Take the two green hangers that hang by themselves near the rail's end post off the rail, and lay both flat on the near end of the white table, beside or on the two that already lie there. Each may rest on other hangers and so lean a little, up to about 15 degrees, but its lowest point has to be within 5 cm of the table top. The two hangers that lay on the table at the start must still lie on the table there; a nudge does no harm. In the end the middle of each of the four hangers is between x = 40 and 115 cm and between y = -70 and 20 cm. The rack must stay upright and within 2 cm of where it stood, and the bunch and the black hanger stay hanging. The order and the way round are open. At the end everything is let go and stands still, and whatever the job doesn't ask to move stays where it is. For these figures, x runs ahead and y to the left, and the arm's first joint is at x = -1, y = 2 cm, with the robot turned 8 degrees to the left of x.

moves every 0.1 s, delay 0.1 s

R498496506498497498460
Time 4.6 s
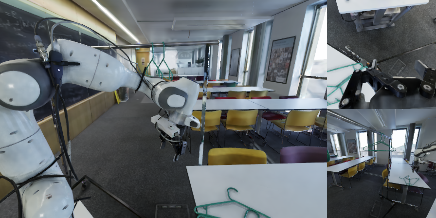C516 R502600405473596501440482578088e418508348

R496492511497495496460
R492485522493490492460
R489479528491486488465
R486472536489484484474
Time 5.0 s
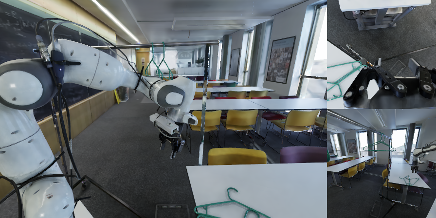C516 R501599409476597497434486574061e417508349

R483467540488482482484
R483464541488482480494
R483463541488482479500
R483463540488482478500
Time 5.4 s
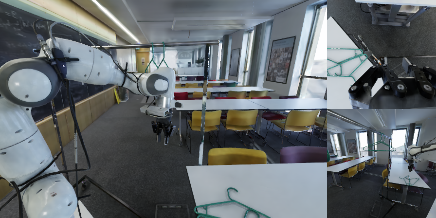C516 R495590425499598482418509557041e414508350

R483463539489482478500
R483463539490482478500
R484462540491482478500
R485462540492483477500
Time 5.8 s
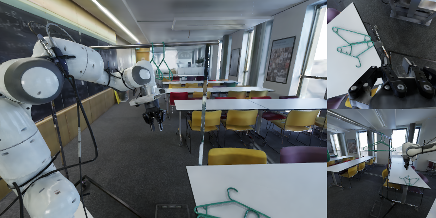C516 R489580440525594476413533537041e411508352

R485462541493483477500
R485463543494483476500
R485464545494484476500
R486464547496484476500
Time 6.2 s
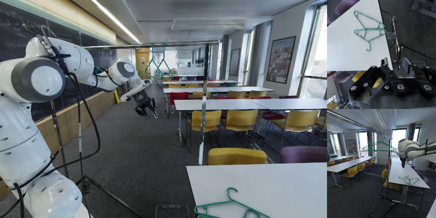C516 R484571451548585478417552519041e409508353

R486465550497484476500
R486465551499483476500
R486465553500483475500
R486465554502483475500
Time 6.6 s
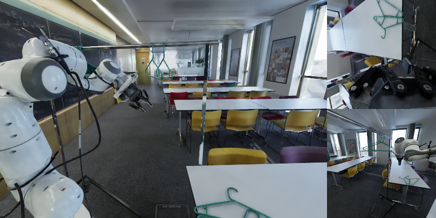C516 R478560465571569487430571502041e407509356

R485466555503482476500
R484466556504482476500
R484465556505482476500
R483465557507483476500
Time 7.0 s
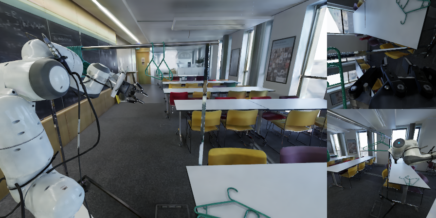C516 R472548483588546506454588491041e406509359

R482465557508482477500
R481465558509482477500
R481465558509482477500
R482468553509484480500
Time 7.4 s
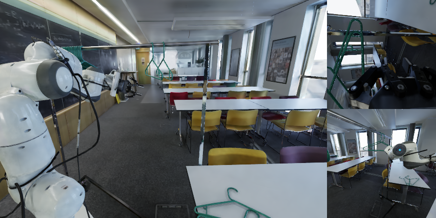C516 R467538497594525523476597491041e406509362

R483472549509486482500
R487477540508489487500
R489482533507491490500
R493488522506494494500
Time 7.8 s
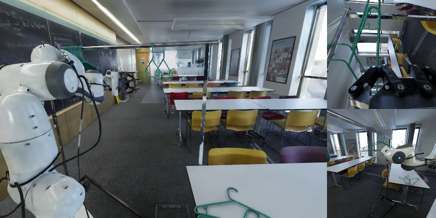C516 R462530509593506537495600496041e408510366

R496493514504496497500
R497496509503497498500
R498496507502498499500
R498497506502498499500
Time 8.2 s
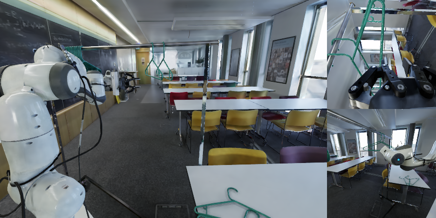C516 R461529512592502540499600498041e408511367

R498497506502498499500
R498498505
R499499504
R500500502
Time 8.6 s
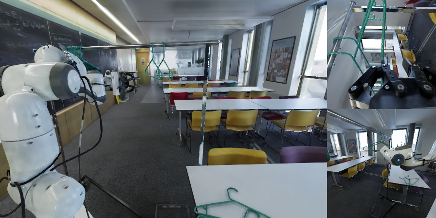C516 R461528513591500541500600499041e408511367

hold
hold
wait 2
R513493502501501501500
R527487504501502501500
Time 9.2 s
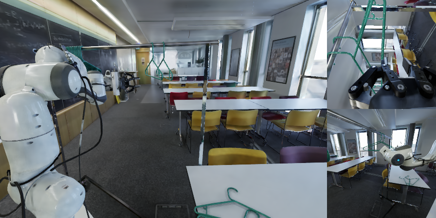C516 R461528514591500541500600500041e409511368

R533485505501503502500
R541486508500503502500
R544488511
R540491512498502501500
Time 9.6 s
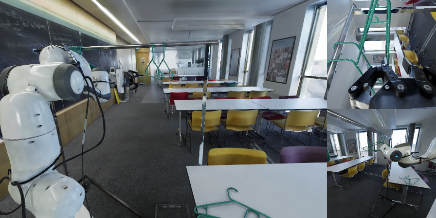C516 R471523515592501539498600504041e411512370

R542494515
R543496517
R533498515
R528499512
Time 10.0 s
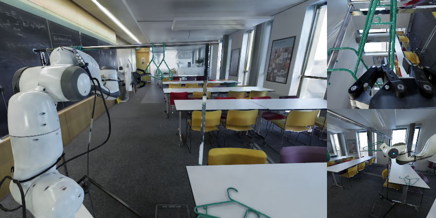C516 R481522518593501538497600504041e414513374

R521499510
R514498507497500499460
R509497504497500499460
R505498502497500499462
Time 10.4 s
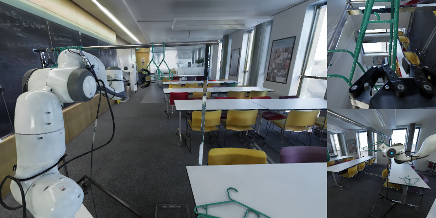C516 R487522521593501538497600504033e417514378

R504498501497500499472
R503498500497500499482
R503498500497500499491
R503498499498500499492
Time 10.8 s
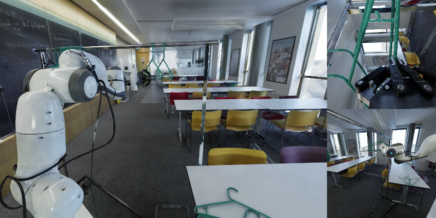C516 R487522522593501538498600503008e417515378

R503499499498500500492
R502499499499500500492
hold
hold
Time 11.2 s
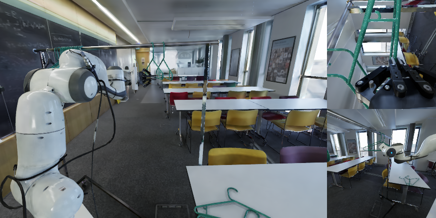C516 R488521522593501538498600502008e417515378

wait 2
R499490500
R499479499
R499467499
R499462499
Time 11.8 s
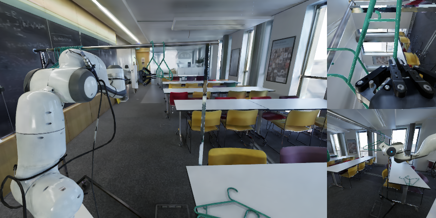C516 R488516522593500538500600502008e417515378

R499473499
R499486499
R499498499
R499503499
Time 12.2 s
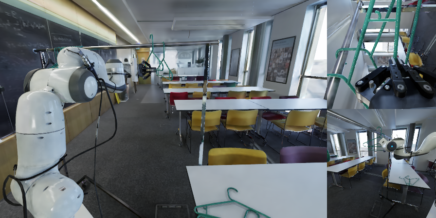C516 R488509522593499538500600502008e417515378

R499505499
R499503499
R499502500
hold
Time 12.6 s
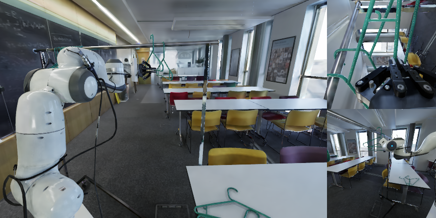C516 R488510522593501538498600502008e417515378

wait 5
R498499491
R498500482
R497500464
R496500447
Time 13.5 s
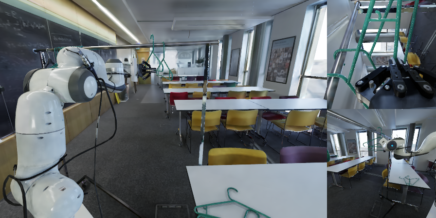C516 R488510521593502538497600502008e417514377

R496505427499501502492
R496510413499503505492
R496524403498505509493
R496535398497506511493
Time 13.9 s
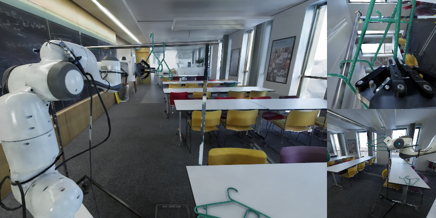C516 R487510506593506536494600501008e411510364

R499547399496506512492
R502555401495506513492
R507562405495505514492
R510566410495505515492
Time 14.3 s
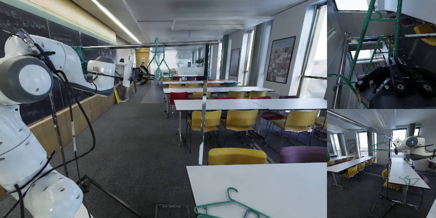C516 R488521482593520530480598498008e403509346

R514569415496505516493
R517570420496506517492
R522571427496506519493
R527571434496507520493
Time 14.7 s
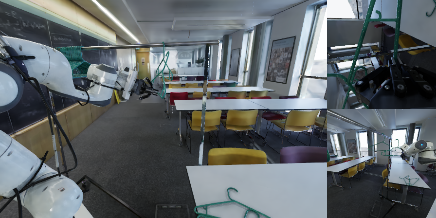C516 R495543457589540522460591495008e398510332

R533570441497508522493
R538570448497508523493
R543569454498508524493
R548569460498509524493
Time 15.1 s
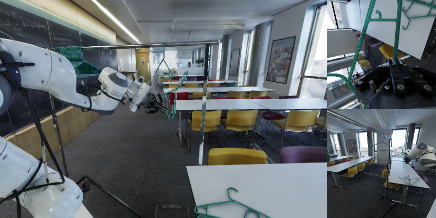C516 R507563440578561512439579496008e401511329

R552570466499509525493
R555571470499510525493
R558569475499510525493
R560568478499509524493
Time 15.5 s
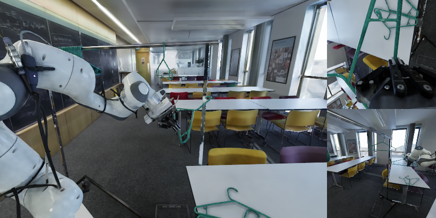C516 R519582430562579506421562502008e408509334

R560568481500508523493
R560569483500508522493
R559571483500507521493
R559573484500506519493
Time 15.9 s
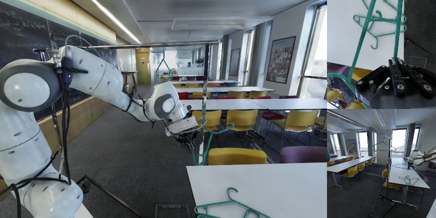C516 R536602422539592504408538511008e421509349

R558575484499505517493
R557578482499504516493
R554581480499503514493
R550584479499502514493
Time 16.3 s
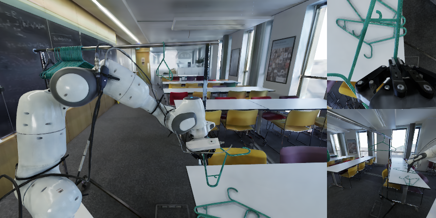C516 R553626416520598505403519517008e438518370

R543586480499501514493
R539587482499500513493
R532582486500500511493
R527578488500500510493
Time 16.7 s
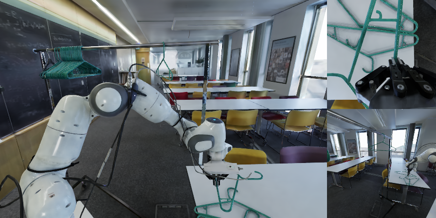C516 R564648410511599505402510517008e453530381

R519568492501500508493
R513559495501499507493
R507547499501500505493
R503538501501500503493
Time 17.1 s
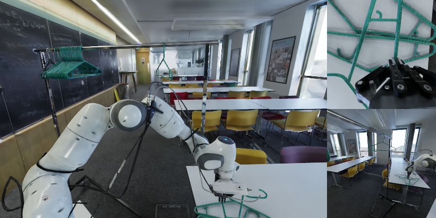C516 R570668407505600504402504517008e466543384

R501528502
R500522501
R500516500
R500512498
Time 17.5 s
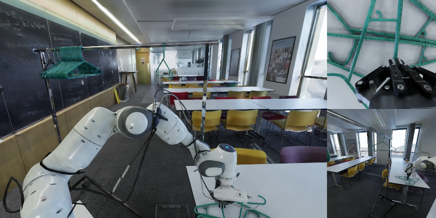C516 R571677408504600504401503516008e469549385

R500508498501501501532
R499506498501501501532
R498505498501501501532
R497505498501501502522
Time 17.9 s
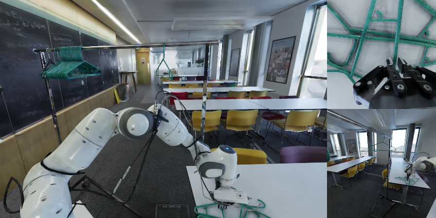C516 R571678408504600504401503516023e470550385

R497505498501501502513
R497505497
R498503498
R498502499
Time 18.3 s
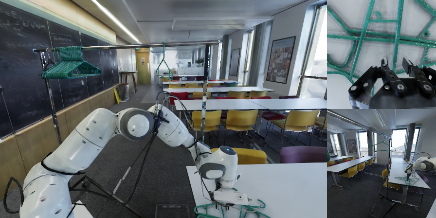C516 R571679407503600505401502517040e470550385

hold
hold
hold
hold
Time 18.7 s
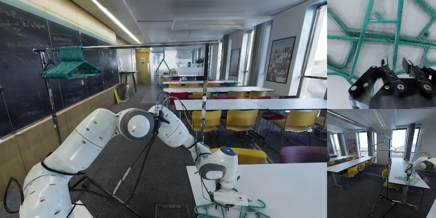C516 R571679407503600505402502517040e471550384

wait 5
R499488499
R500477499
R495459504498499498500
R490443509497499497500
R478429519494498493500
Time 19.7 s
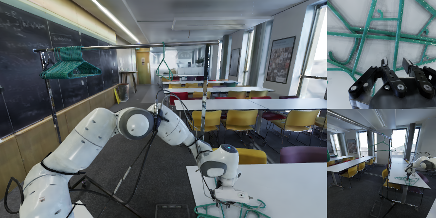C516 R572674409503600506401502516040e469548384

R465422528492499491500
R454422534491499488500
R448425536492499486500
R446429535493498484500
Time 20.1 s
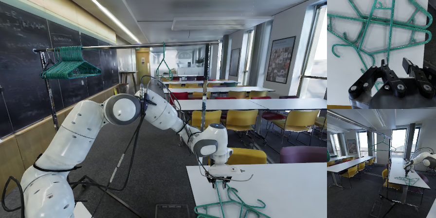C516 R566650421515599498402515510040e455535386

R446432533495497482500
R445434533497497481500
R444436533499496481500
R443437535501495480500
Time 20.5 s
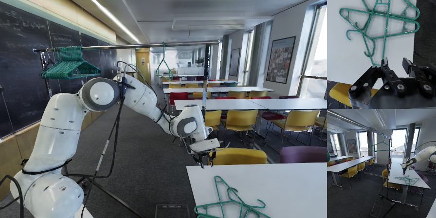C516 R555631433531595492405531504040e440524385

R443438536502494480500
R442440537504493480500
R442441538505493480500
R442441537506493481500
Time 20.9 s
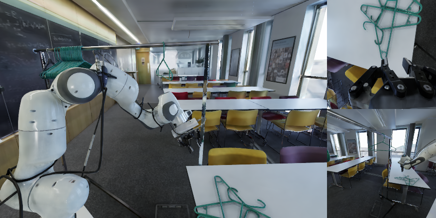C516 R540609448555583494416555495040e426515373

R442441536506493481500
R442441536506493481500
R442440537506492480500
R443441537506492480500
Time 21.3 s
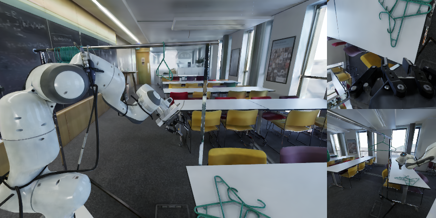C516 R527593459570572501429570491040e422511363

R444441537506492480500
R446441537506493479500
R447441538507493479500
R449440540507493479500
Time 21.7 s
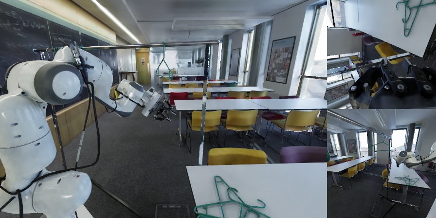C516 R512574472583555510446583488040e419509357

R450439542507493478500
R451438543508493478500
R451438544508492478500
R451439545508492478500
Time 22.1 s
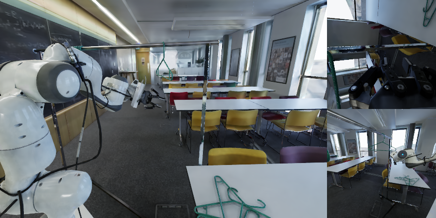C516 R495552486592532520469595490040e415509357

R452440546509493478500
R456447545508494480500
R460453543508494482500
R469465536507495486500
